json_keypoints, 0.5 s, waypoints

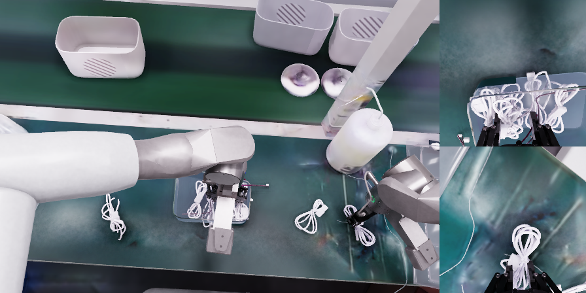R 375 -327 16, 0 0 -100, -53 85 0, 19. L 398 -19 36, 0 0 -100, 7 100 0, 40. Camera 160 10 868, 40 -1 -91, 6 -100 3
{"right": {"points": [375.3, -327.4, 135.9, 385.9, -343.9, 15.9, 365.0, -310.8, 15.9]}, "left": {"points": [397.3, -18.4, 155.6, 399.8, 11.3, 35.5, 395.3, -48.7, 35.7]}}

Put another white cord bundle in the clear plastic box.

{"right": {"points": [374.6, -328.1, 162.3, 381.4, -339.0, 42.2, 367.4, -315.7, 42.4]}, "left": {"points": [395.5, -10.9, 180.1, 397.6, 25.2, 60.1, 392.9, -47.2, 60.1]}}
